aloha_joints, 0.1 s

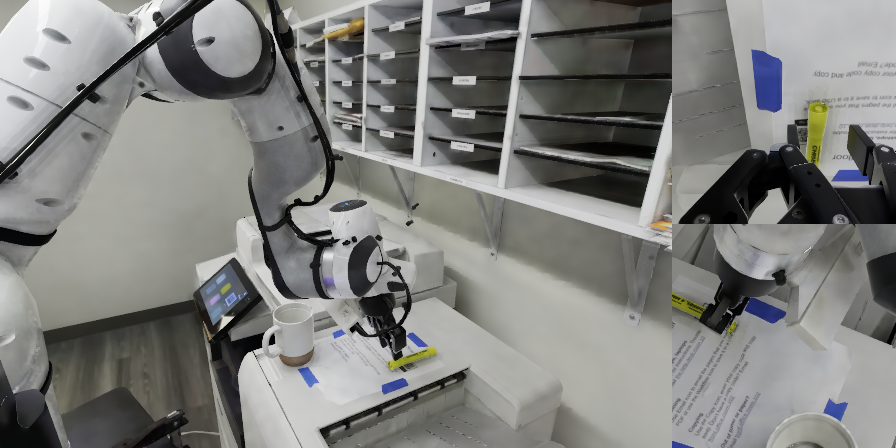R joints -3 34 -4 -124 -27 174 42, 610 -62 56, 26 -12 -96, 41 91 0, 44. Camera -6 -462 586, 70 63 -33, 66 -75 -1
[-0.057, 0.588, -0.078, -2.172, -0.463, 3.040, 0.740, 0.50]

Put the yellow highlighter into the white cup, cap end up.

[-0.041, 0.665, -0.097, -2.117, -0.461, 3.069, 0.755, 0.50]
